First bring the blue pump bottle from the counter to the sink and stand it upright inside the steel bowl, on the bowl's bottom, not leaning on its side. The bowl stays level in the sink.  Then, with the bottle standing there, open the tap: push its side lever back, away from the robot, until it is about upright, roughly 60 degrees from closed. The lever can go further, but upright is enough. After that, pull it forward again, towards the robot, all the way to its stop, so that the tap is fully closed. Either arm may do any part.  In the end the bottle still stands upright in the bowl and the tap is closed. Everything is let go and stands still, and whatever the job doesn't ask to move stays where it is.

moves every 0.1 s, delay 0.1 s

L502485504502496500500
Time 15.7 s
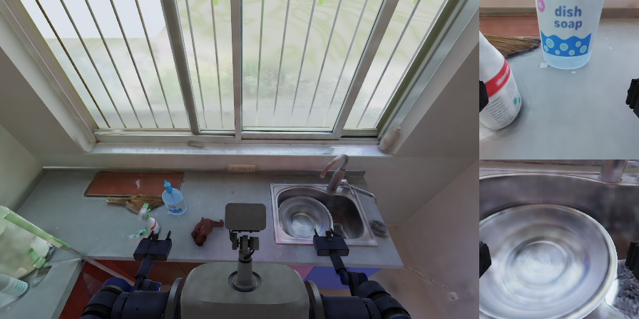C547 R609786381503537593600497498082e616766226 L392771371501536593600501499083e393758217

R501503498 L506471506505492500500
R501503498 L509460512507488500500
L511456516508485500500
L516455526509484500500
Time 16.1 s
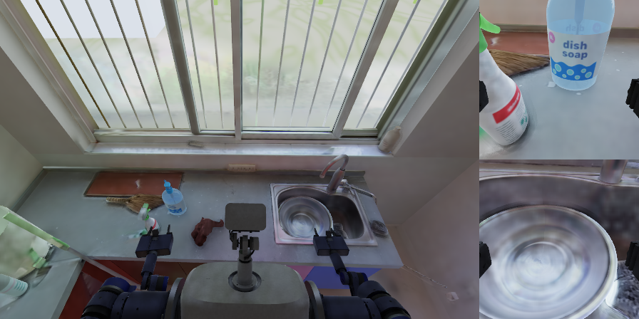C547 R609786381503537593600497498082e616766226 L393759375487529595599501513083e412760221

Re500500500 L512475518505491500500e549498526
L513475520505491500500
Re500500500 L509484514503493501500e524498519
Re500500500 L508492506e496505506
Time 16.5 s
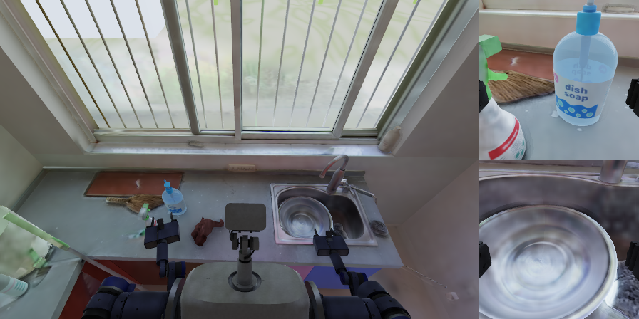C547 R609786381503537593600497498082e616766226 L398746383471521594596500529083e438759234

L510494516500497502500
Re500500500 L511493516e503507519
Re500500500 L506494507e486510507
L510494516501497501500
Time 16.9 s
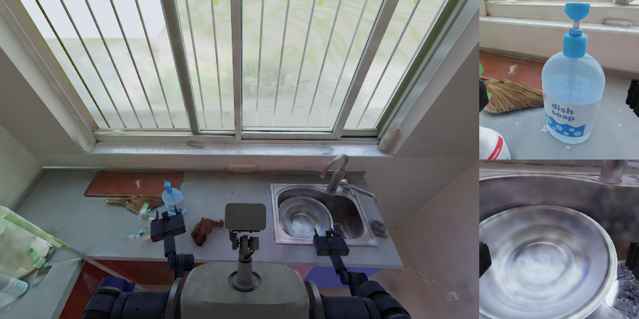C547 R609786381503537593600497498082e616766226 L401743388467519593594500533083e441761242

L518492529502496501500
L520493531502496500500e500511536
L511497517e488512521
L504497505
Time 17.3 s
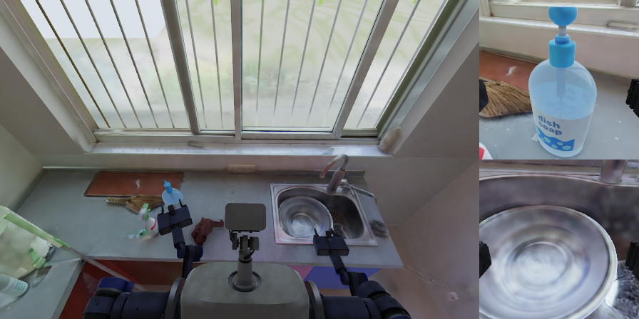C547 R609786381503537593600497498082e616766226 L406742397462519590592499539083e442764251

hold
L502501500
L502501500
L502501499
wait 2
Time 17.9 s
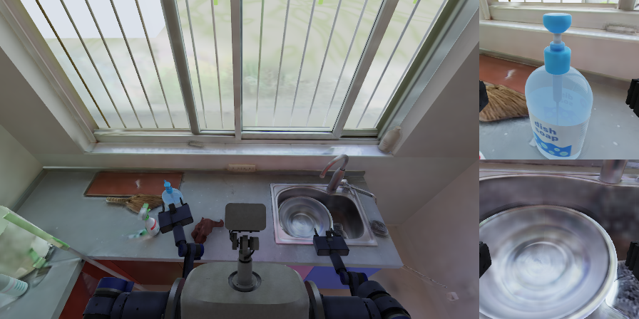C547 R609786381503537593600497498082e616766226 L407741398461518591592500539083e440765253

hold
hold
L495504511500499500487
L490508522500499500487
L487507528501499500493e469520534
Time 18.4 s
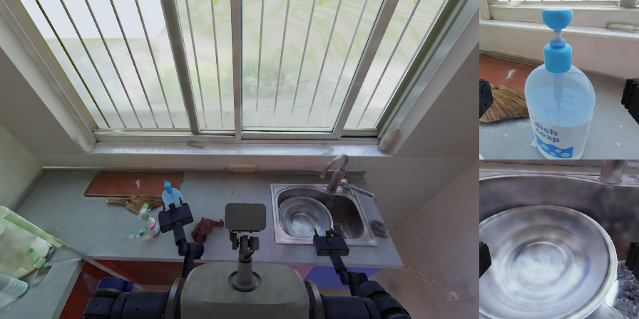C547 R609786381503537593600497498082e616766226 L406742401461518590592501539075e439766256

L485507530501498500500e463521537
L485506530
L487505528
L489504523500500500491
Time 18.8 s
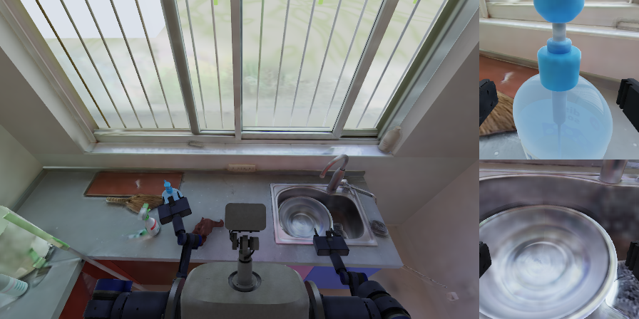C547 R609786381503537593600497498082e616766226 L400746413459517590591500541071e429772269

L490503520500500500491e480506522
L492502516500500500483e480505518
L493501513500500501486
L496501508500500500460
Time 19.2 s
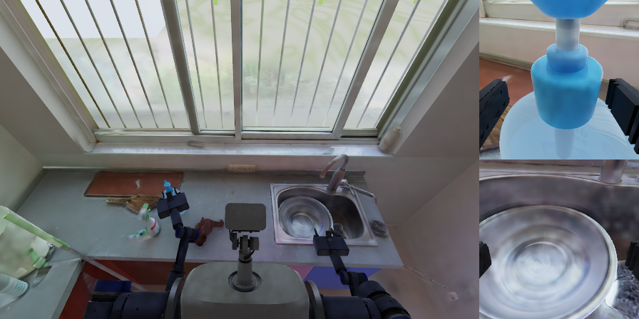C547 R609786381503537593600497498082e616766226 L396747421459517590591501541055e423774277

L499500504500500500460
L500500501500500500460
L500500500500500500468
L500500500500500500468
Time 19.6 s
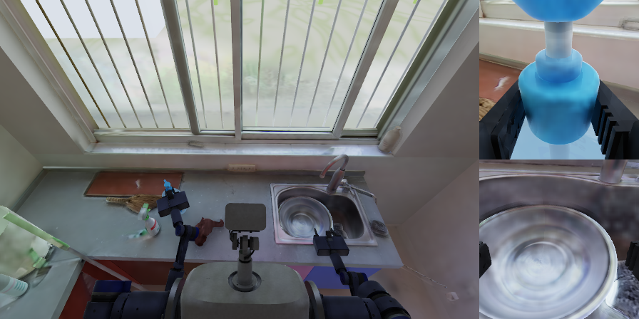C547 R609786381503537593600497498082e616766226 L396747422459517590591501541032e422774279

L500500500500500500468
L500492500
L500484500
L500475500
L500470500
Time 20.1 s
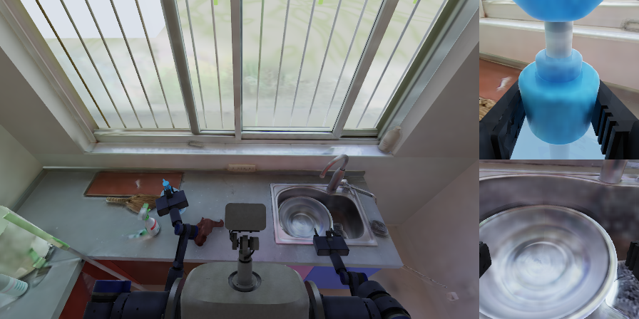C547 R609786381503537593600497498082e616766226 L395746422459519589591501542032e422774280

L500463501
L500458501
L503451501e501493535
L506446501e501490541
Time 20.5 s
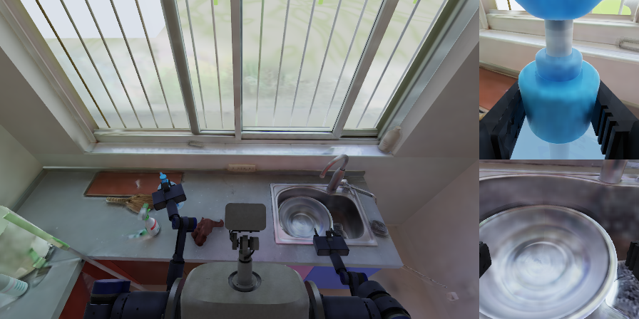C547 R609786381503537593600497498082e616766226 L396729422459519589591501542032e425772291

L521450501501503500490
L533457501501506499490
L546474501501513499490
L554486502501519500490e493501504
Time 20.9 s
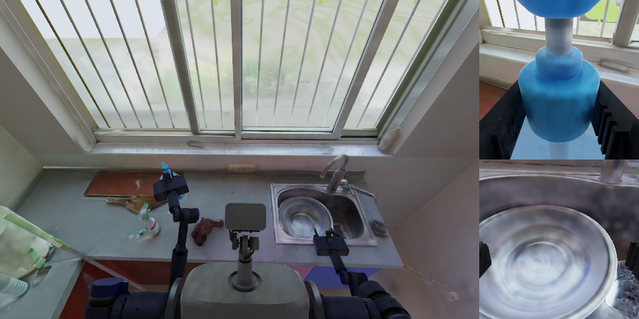C547 R609786381503537593600497498082e617766226 L406710422465518592594500535032e428768303

R494486501502495501500 L558496501500520500490e489503500
R487473502503491502500 L559499501500518500490
R480464503505488501500e546489510 L561500501500517500490
R476460503506486502500 L561500501500517500490
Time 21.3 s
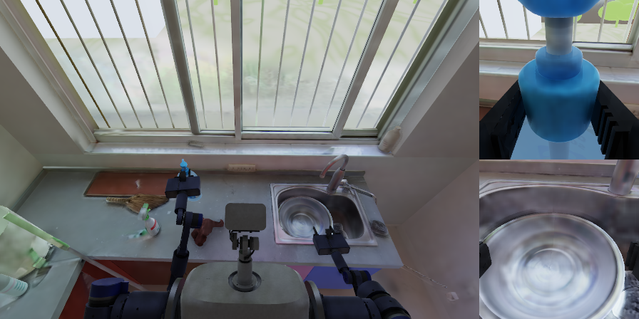C547 R605779382494534594600498507082e626764228 L430708423492518598600500508032e427768304

R472460503505485502500 L562500501500517500490e493500506
R469462503505485502500 L561499500500517500490e491499509
R465464504506485502500 L560499501501517500490
R464466504506485502500 L561499501500517500490
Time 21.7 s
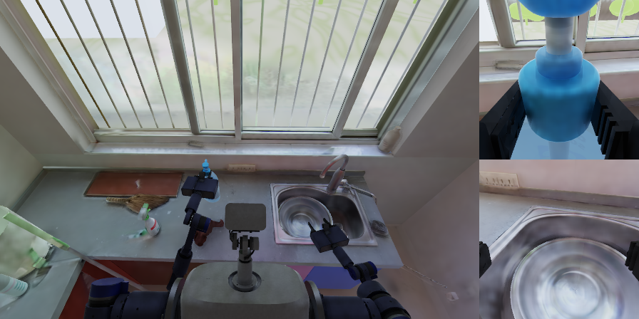C547 R593763383473526593596500528082e647758236 L457708422517518597598500483032e427767306

R461469504504486502500 L561500500500518500490
R459472504503487501500e516498537 L560499500501518500490
R457475504502488500500 L553505500500520500490e484497518
R455478504501488501500 L546509500500522500490e474498521
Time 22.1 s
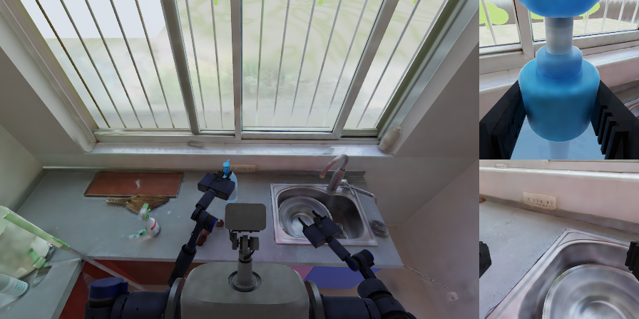C547 R577751385455520587589500546082e657755251 L483709422543518589590500457032e426765309

R453481504501488501500 L538523501500513500490
R453484504501489501500 L535536501500504499490
R452487504501490501500 L524545500
R451489504501491501500 L513545499
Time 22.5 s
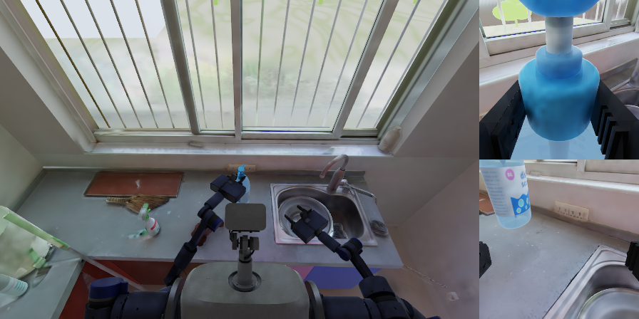C547 R557744386440518578580500561082e655758267 L499719422557517581582500443032e422767310

R453490504501491501500 L505541500
R455490504501491501500 L501537500
R462492504501493500500 L500530499
R468493503501494500500 L500524499
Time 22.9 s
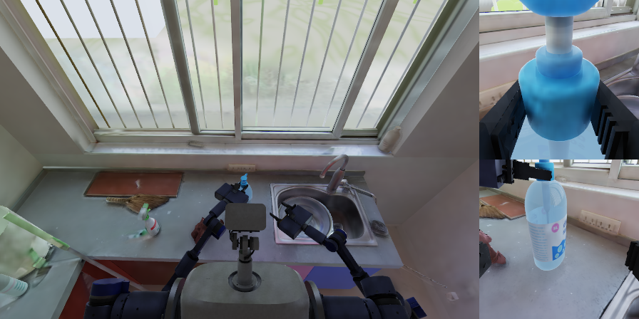C547 R538740388431517570571500570082e646763281 L501737422557518580582499443032e421770300

R482496501500497501500 L500513500
R495498500 L499504500
hold
hold
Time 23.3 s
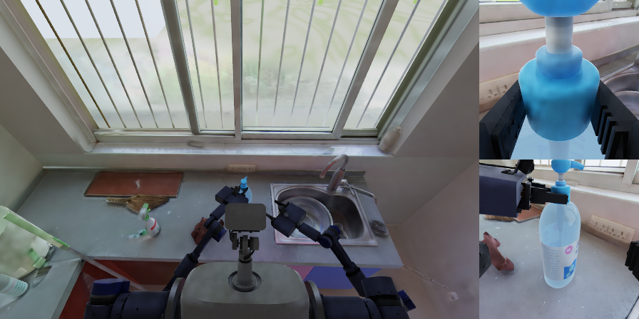C547 R532739389428516567568500573082e641765286 L501741422557518580582499443032e419771298

hold
L500505500
L501510500
L500511500
L500511500
L500509500
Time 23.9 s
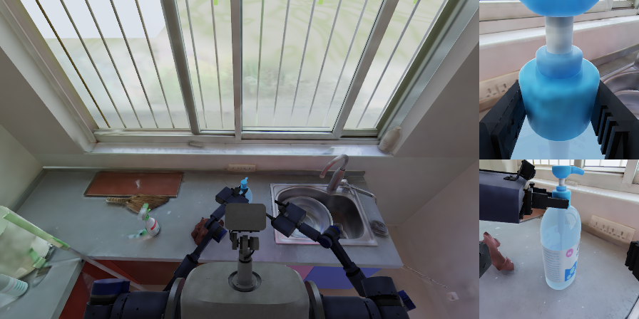C547 R532739389428516567568500573082e641765286 L501744422557518580582500442032e419772297

L500508500
L500506500
L500505500
L500503500500500500529
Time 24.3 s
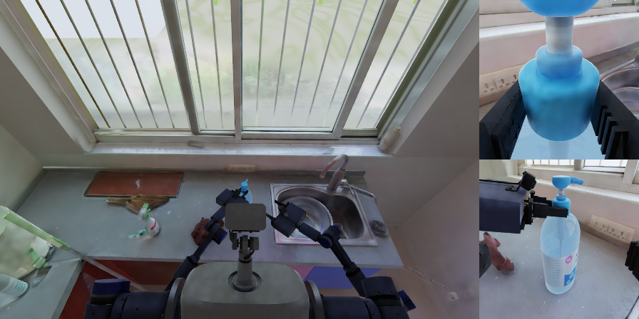C547 R532739389428516567568500573082e641765286 L501748421557518580582500442032e419772295

L500501500500500500529
L500500500500500500523
L500500500500500500506
hold
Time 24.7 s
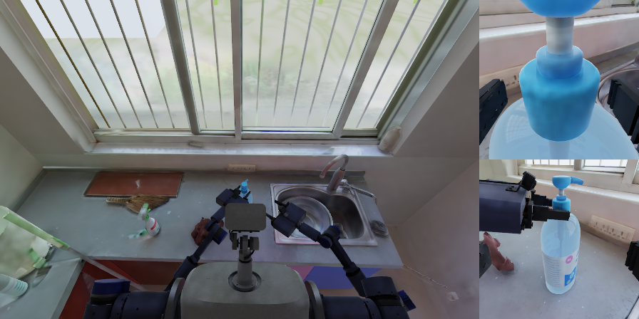C547 R532739389428516567568500573082e641765286 L501748421557517580582500442060e418772295

hold
L493498490500500500522
L486496480500500500522
L480495472500500501512
